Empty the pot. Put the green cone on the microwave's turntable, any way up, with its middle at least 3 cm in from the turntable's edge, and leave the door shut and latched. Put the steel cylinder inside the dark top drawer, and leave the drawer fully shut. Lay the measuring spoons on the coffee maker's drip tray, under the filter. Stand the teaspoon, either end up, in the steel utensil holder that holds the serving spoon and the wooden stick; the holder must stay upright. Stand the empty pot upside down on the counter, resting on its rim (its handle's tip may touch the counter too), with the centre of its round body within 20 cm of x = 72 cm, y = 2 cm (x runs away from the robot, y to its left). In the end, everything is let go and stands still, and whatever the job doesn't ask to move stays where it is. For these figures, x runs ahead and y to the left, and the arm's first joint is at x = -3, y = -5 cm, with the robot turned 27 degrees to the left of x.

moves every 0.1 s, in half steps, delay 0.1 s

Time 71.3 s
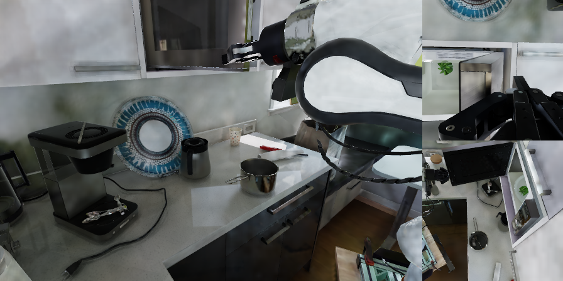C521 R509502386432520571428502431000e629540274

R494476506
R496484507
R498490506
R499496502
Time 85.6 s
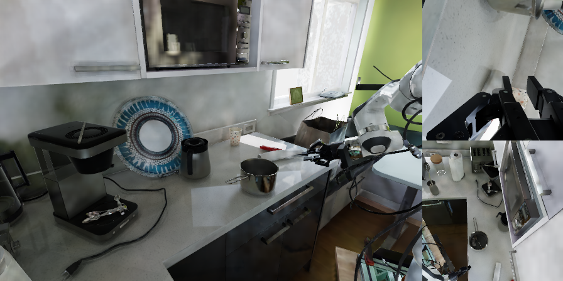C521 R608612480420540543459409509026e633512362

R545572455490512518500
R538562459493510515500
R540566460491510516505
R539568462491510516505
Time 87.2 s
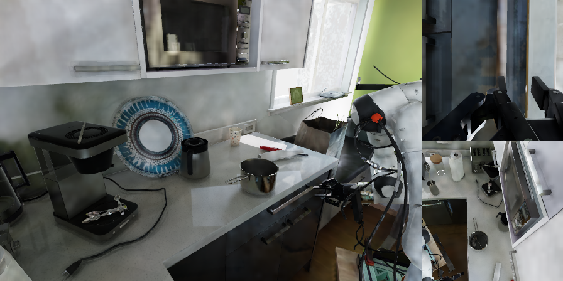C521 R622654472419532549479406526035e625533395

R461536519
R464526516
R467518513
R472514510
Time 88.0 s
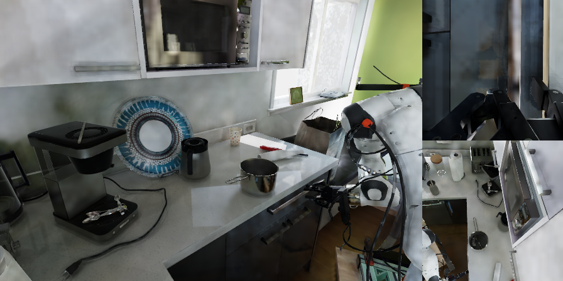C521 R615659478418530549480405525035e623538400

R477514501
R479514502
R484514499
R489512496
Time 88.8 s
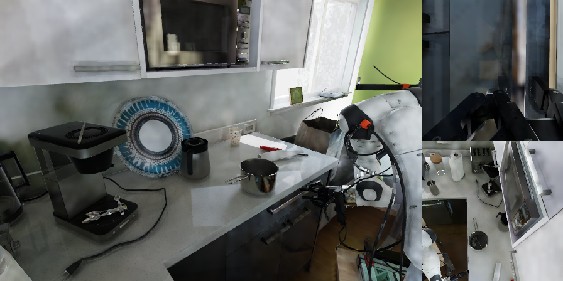C521 R612661479418531549480405525035e622539401

R498498493
R500494494
R500492494
R499490496
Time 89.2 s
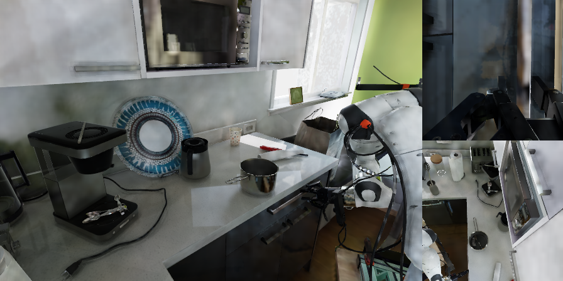C521 R612662479419531549479406526035e621539400

R501490498
R500492500
R500494500
hold
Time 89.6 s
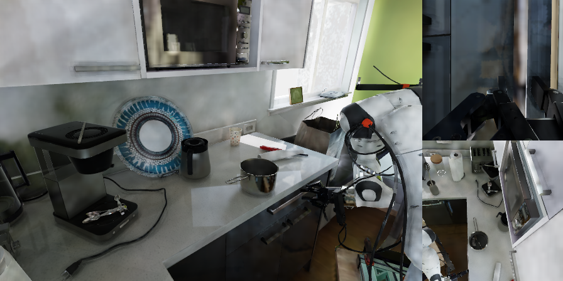C521 R611661479419531550479405525035e622538400

hold
hold
hold
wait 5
R500504500500498500464
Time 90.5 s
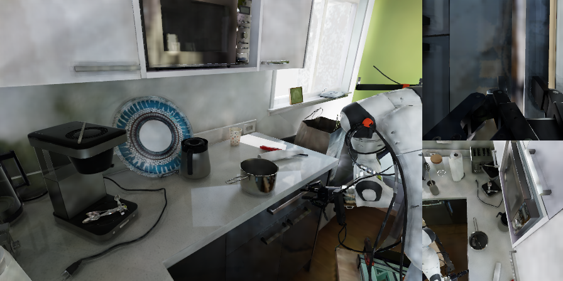C521 R611661478419531550480405525035e622538399

R500504500500498500464
R500502500500498500467
R500502500500498500477
R500504500500498500484
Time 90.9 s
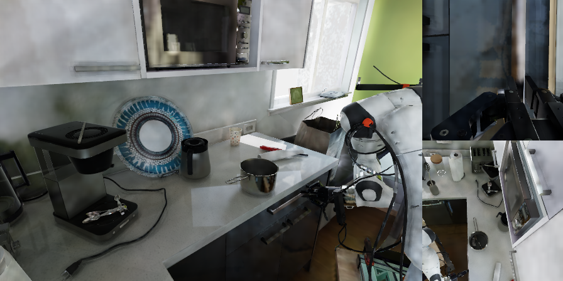C521 R611661478419531550480405525016e622538399

R500504500500498500484
R500504500500498500484
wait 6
R510504486
R521504473
R541504450
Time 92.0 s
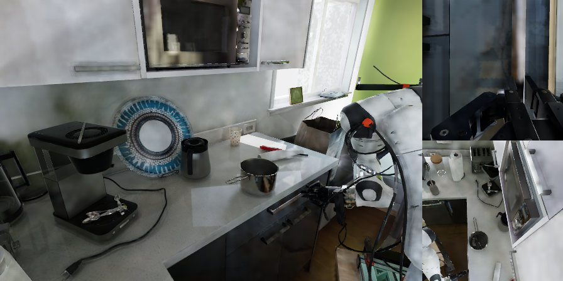C521 R612661478419531549479405525016e623538400

R558504428
R558504428
R565504418
R569504412498506499490
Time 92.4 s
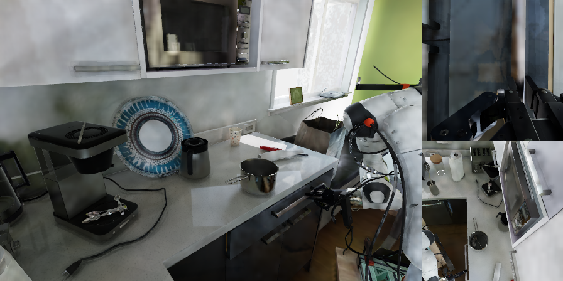C521 R617661472417529547480405524016e625538400

R565504420499506497490
R568504414497508497490
R571504411497508497490
R565504418497508497490
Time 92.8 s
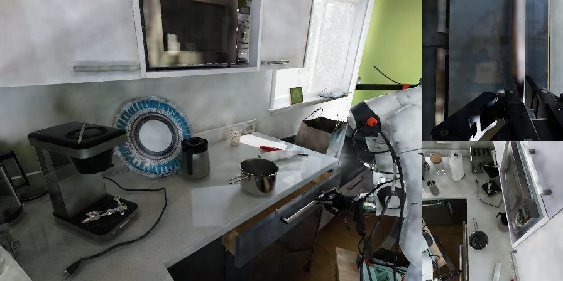C521 R625661462417529547480405523016e630537400

R562504421497508497490
R556502427497508497490
R549502436497506497490
R542502444497506497490
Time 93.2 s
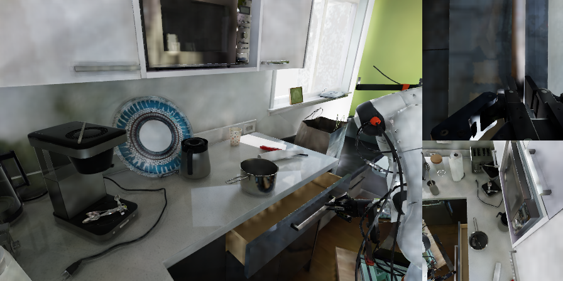C521 R632661453417529547480405523016e633536399

R535502454497506497490
R531502461497506497490
R525502466497506497490
R525502468497506497490
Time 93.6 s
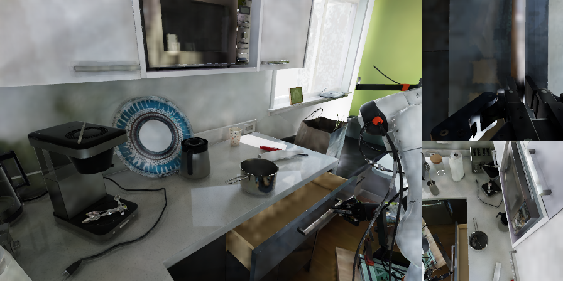C521 R635661449417529548480405524016e636536399

R525502468497506497490
R525502468497506497490
R525502466497506497490
R522502471499506497490
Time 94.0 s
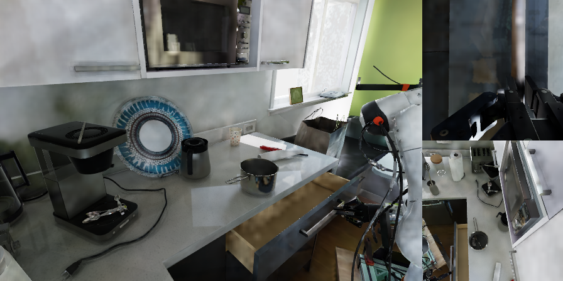C521 R637661447417529548480405524016e637536399

R518502474499506497490
R515502479499506497490
R512502483499506497490
R511502485499506497490
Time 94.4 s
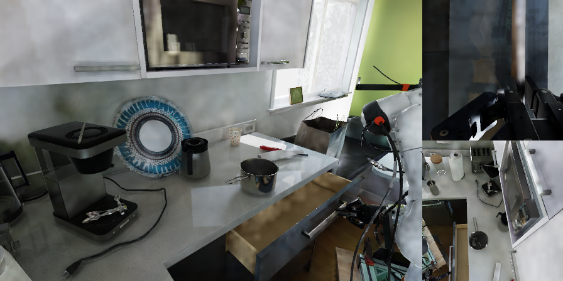C521 R638661446417529548480405524016e637536399

R511502485499506497490
R511502485499506497490
R508502488
R504502493
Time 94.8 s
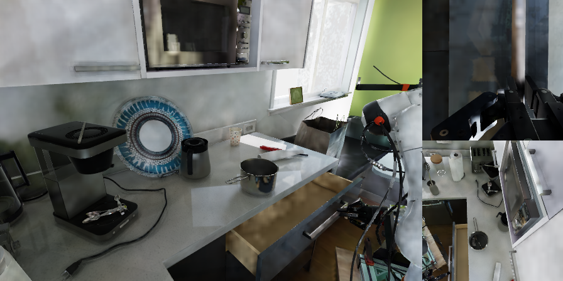C521 R639661444418529549480405524016e638536398

R502502494
R501502496
R501502496
hold
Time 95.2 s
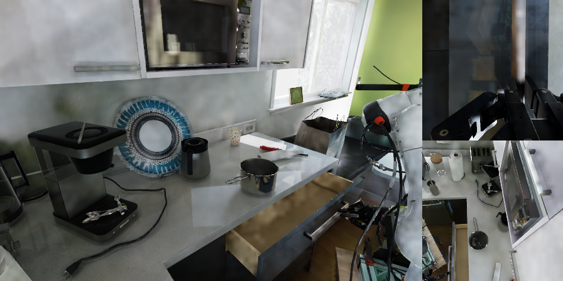C521 R639661444418529549480405524016e638536398

hold
hold
hold
R497502501
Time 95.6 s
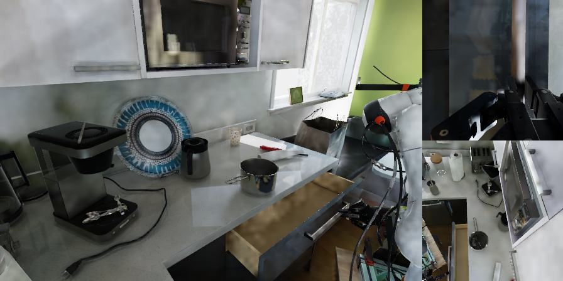C521 R639661443419530550480405524016e638535398

R497502503
R497502503
R497502503
R497502503498498499526
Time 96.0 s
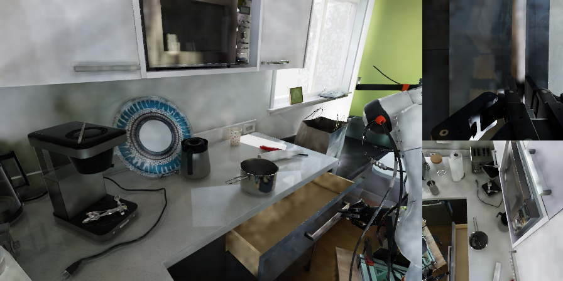C521 R640661443419530550480405525016e638535398

R497502503498498499526
R497502503498498499526
R494494506501500503517
R495488509503500505508
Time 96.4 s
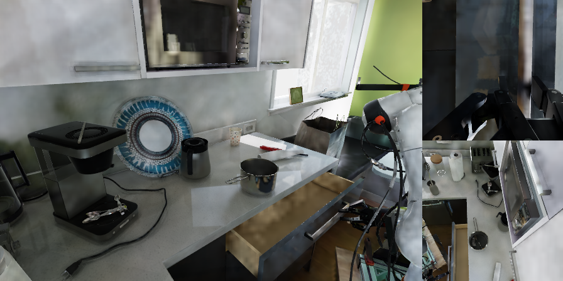C521 R639663442419533549478406526042e637535398

R499486510
R501486511
R501486511
R501488511
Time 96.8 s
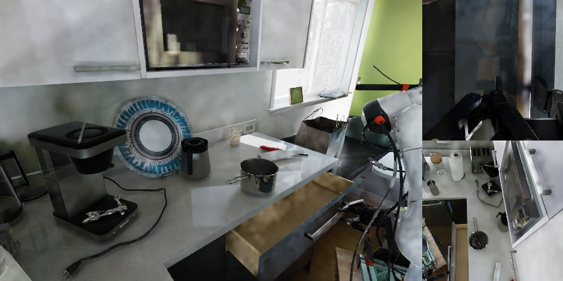C521 R639662443419532549478406526041e637535398

R503492509
R505496506
R503498503
R525492487
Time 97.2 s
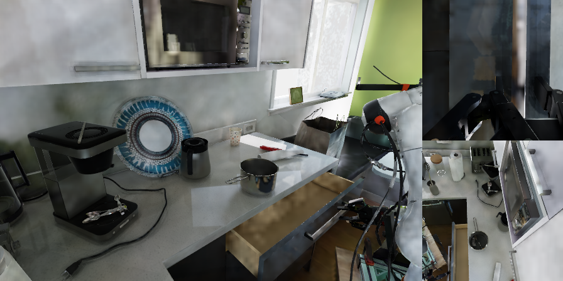C521 R639661444419531549479405525041e638535398

R544484474
R547452469494500492500
R544422466486498483500
R522386475479498475500
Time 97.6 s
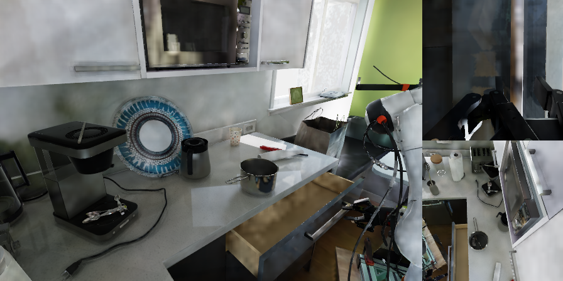C521 R646658441420533550478406527041e638531392

R496366486476498470500
R474380490482500476500
R445380495484500478500
R432386496480500477500
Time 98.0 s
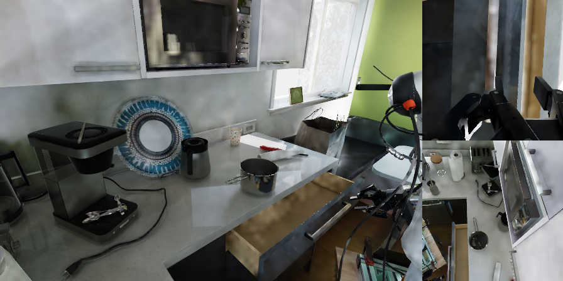C521 R649643442427553543463416540041e639516367

R416394499473498473500
R402388513475498471500
R395392522476496470500
R401410515471496466500
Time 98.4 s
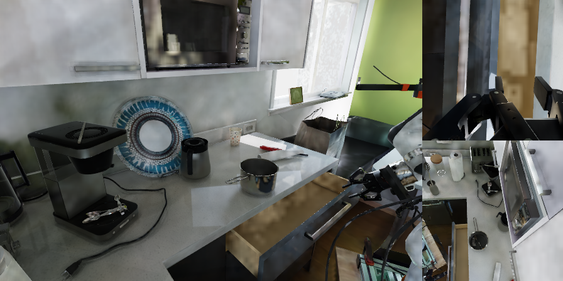C521 R636628444434568531452430553041e647510339

R409432511466496462500
R414444513464496460500
R421454519467496458500
R425460521468496461500
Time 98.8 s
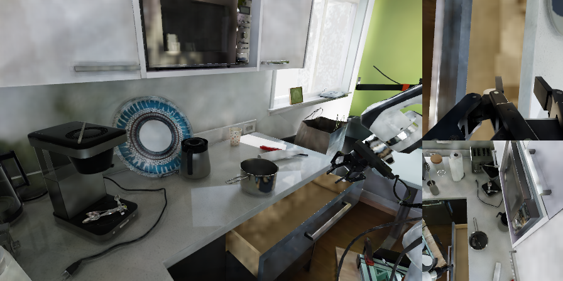C521 R621616447447583518441449562041e645510330

R441472515472496468500
R445480516472496468500
R443484520473496466500
R447488521475496467500
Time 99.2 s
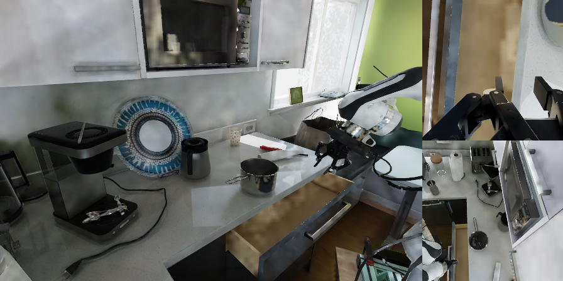C521 R610609449459591507435465567041e640509332

R438488525478496464500
R431488527476496463500
R431490527478496464500
R426488529480498462500
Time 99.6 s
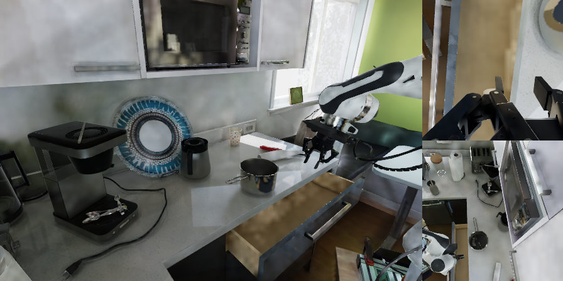C521 R599605452473596498431482570041e635509339

R423490533481498461500
R425492531483498461500
R421492532481498461500
R420492534481498461500
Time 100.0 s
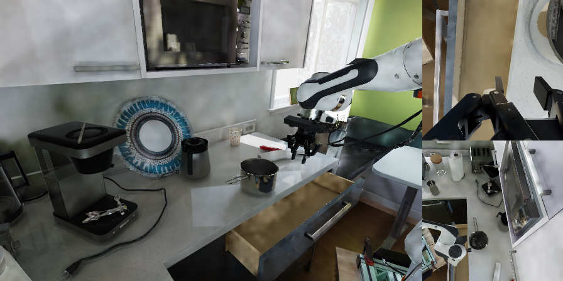C521 R587602454489599491431499572041e628510349

R424492535483498461500
R419496540483498461500
R416502541483498461500
R426506538485498466500
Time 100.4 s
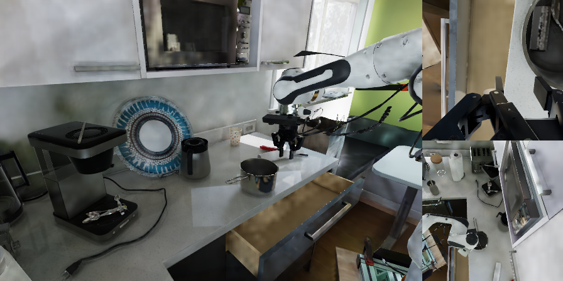C521 R575599457505598483433515572041e620513360

R425518540486496471500
R430526537487496473500
R437526535488496477500
R455522530491496481500
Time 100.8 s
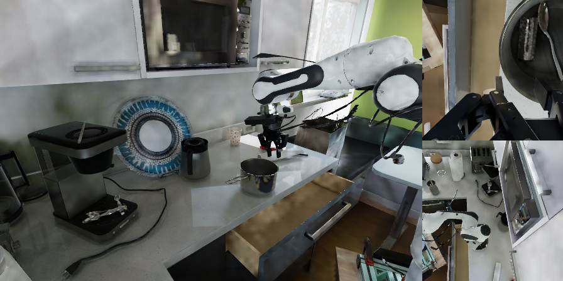C521 R564601460515596477435527571041e612519371

R463520526493496483500
R468518522494496486500
R469516518493496487500
R470516516493494487500
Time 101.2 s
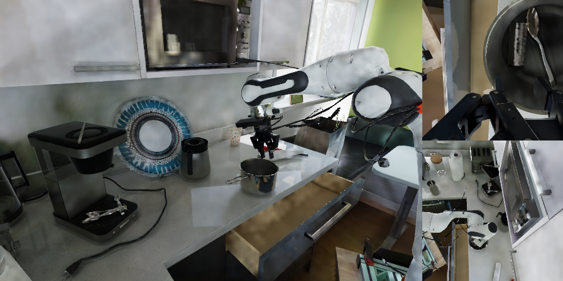C521 R559603463518595474437531571041e607524378

R473516513495494488500
R475518513495494488500
R477516512497494489500
R480516511497494489500
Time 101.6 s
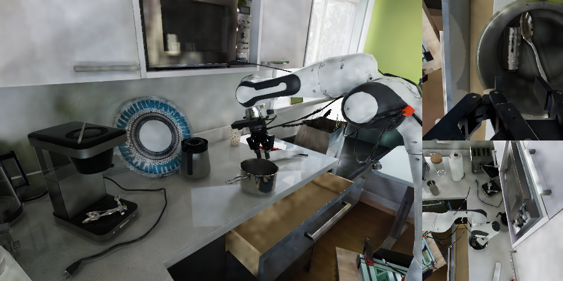C521 R555604464521594472438534570041e603528382

R482514509497494491500
R487512509497496491500
R492510506499496491500
R494510505498494493500
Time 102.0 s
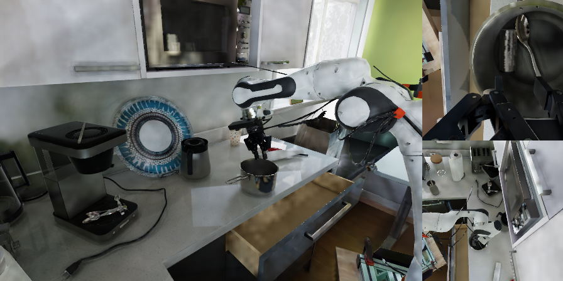C521 R554605465522593472438536570041e602530384

R495508503498494493500
R496508501498494493500
R496508501500494494500
R497508501500494494500
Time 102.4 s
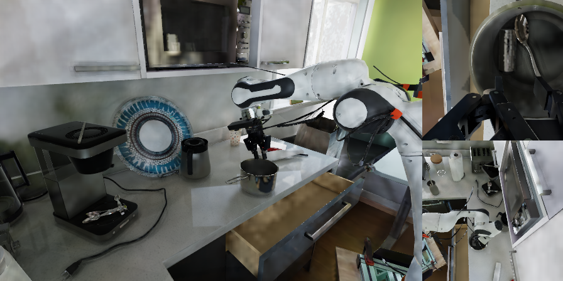C521 R553605465523593471438537570041e601531384

R497506501499496496500
hold
hold
R503498503
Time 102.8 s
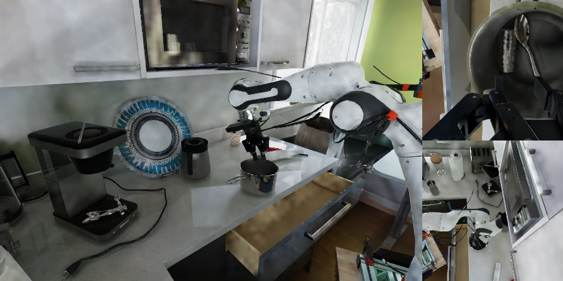C521 R553606465526592471438538569041e600532385

R504498501
R504498501
R504500499
R504500499
R504500499
hold
